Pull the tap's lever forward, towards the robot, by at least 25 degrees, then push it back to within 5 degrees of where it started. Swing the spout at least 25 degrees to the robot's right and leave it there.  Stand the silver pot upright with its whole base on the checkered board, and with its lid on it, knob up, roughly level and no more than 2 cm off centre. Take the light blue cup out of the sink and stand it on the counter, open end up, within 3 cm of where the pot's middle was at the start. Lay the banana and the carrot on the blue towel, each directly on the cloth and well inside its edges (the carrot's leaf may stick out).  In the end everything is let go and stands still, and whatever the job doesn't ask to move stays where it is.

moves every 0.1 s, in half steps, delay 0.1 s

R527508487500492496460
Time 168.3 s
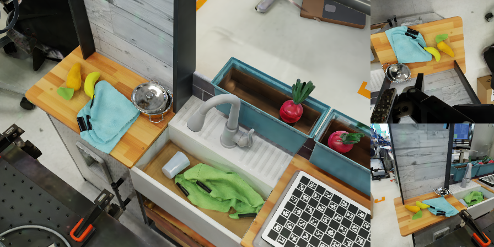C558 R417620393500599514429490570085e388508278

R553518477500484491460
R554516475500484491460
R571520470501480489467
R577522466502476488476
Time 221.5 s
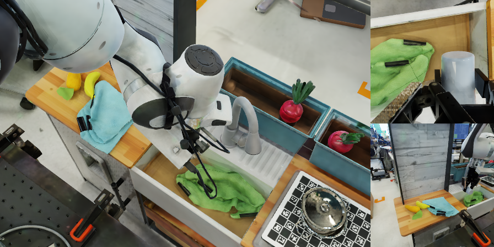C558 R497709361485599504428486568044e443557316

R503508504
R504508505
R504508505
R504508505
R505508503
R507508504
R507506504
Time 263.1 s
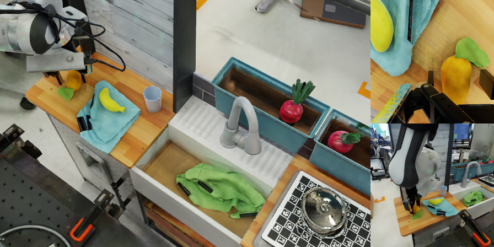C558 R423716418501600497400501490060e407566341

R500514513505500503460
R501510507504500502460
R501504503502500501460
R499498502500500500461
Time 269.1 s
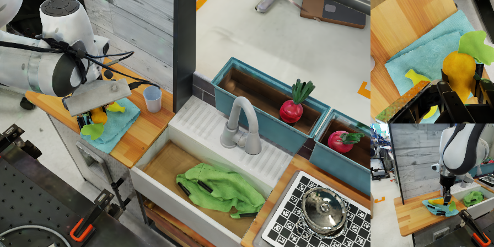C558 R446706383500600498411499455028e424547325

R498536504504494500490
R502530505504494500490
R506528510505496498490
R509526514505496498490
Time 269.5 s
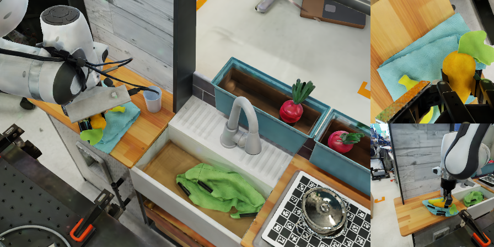C558 R445710382499600498411498454028e425549326

R510526515505496498490
R511528513504496497490
R511528513504496497490
R512526511504496497490
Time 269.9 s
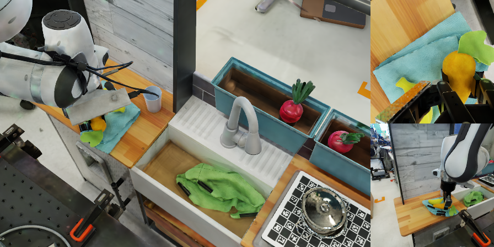C558 R445712382499600498411498454028e426551326

R512520511504496497490
R514516512505496496490
R513512514505496496490
R511510513505496496490
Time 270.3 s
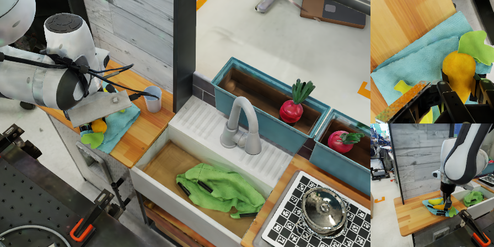C558 R445714382499600498411498454028e426553327

R511508513504496497490
R510508510504496497490
R510508507
R507506504
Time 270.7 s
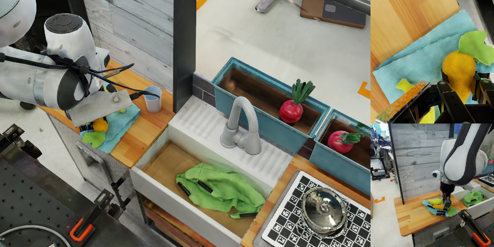C558 R446714383499600499412499453028e426553328

R504504502
hold
hold
hold
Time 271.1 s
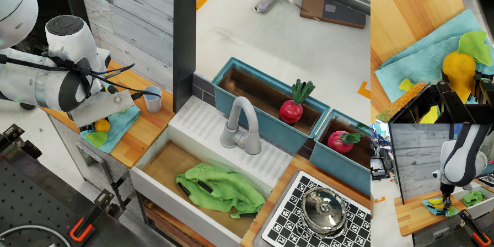C558 R446715383500600500412500452028e426554328

hold
hold
R500498500500500500519
R500498500500500500519
R500498500500500500519
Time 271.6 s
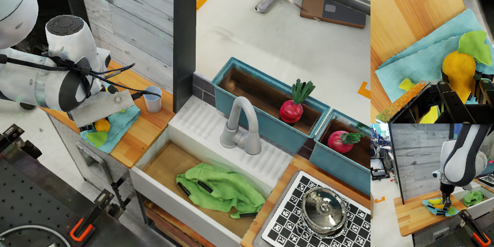C558 R446715383500600500412500452030e426554328

R500498500500500500512
hold
hold
hold
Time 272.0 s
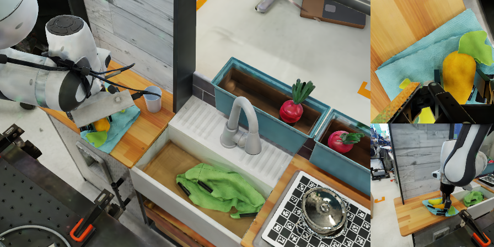C558 R446715383500600500412500452046e426554328

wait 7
R498474499
R498448499
R497414496
R492388489
R484366475
R477352463495500504500
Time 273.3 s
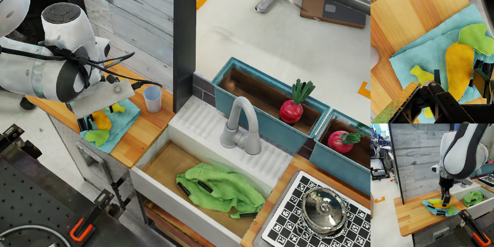C558 R448706386502600502412503452046e425548325

R474362455495500504500
R473374449495502504500
R474416452494502503500
R477450458493502505500
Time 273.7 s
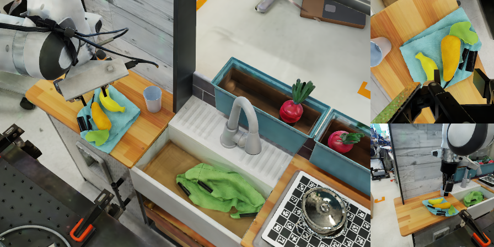C558 R447688385502600503413503452046e421535317

R480478466494502506500
R482492474494502506500
R485496478494502506500
R487494482495502504500
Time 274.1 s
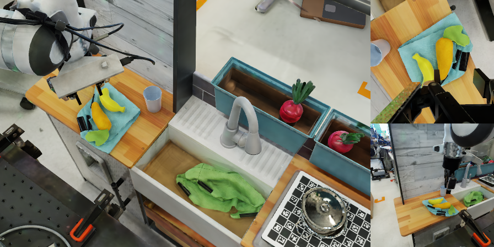C558 R446685382502600502413502452046e419531313

R490492485
R494490490
R497492494
R499494497
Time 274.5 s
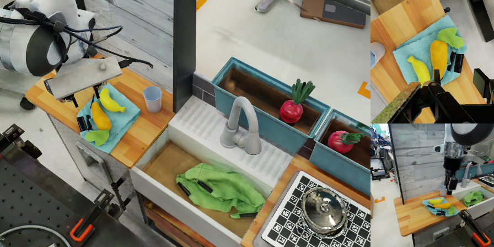C558 R444684380500600500412500452046e419530312

hold
hold
hold
R502504501
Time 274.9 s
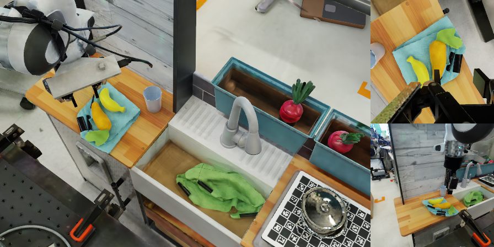C558 R444683380500600500412500452046e419529312

R501504503
R501504503
R501504503
R501504503
R501504503
R501504503
R501504503
R501504503
R501504503
R501504503
hold
R503502504
R503500504
R503500504
R503500504
R503500504
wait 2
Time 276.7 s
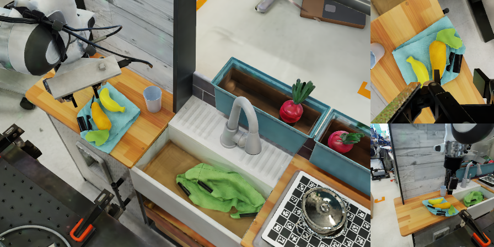C558 R444684380500600500412500452046e419530312

hold
hold
hold
hold
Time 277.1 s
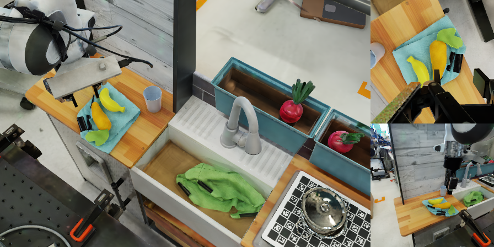C558 R444684380500600500412500452046e419530312

hold
hold
hold
hold
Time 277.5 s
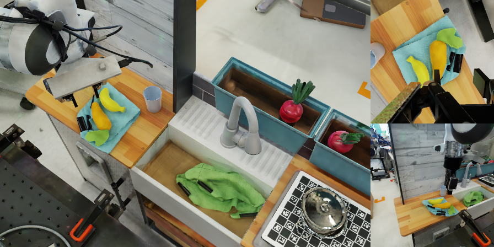C558 R444684380500600500412500452046e419530312

hold
hold
hold
hold
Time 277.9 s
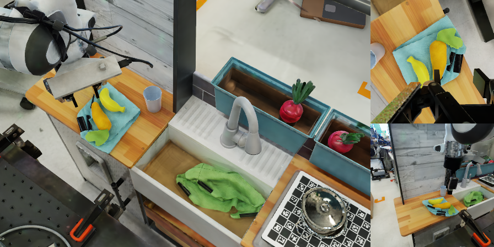C558 R444684380500600500412500452046e419530312

done
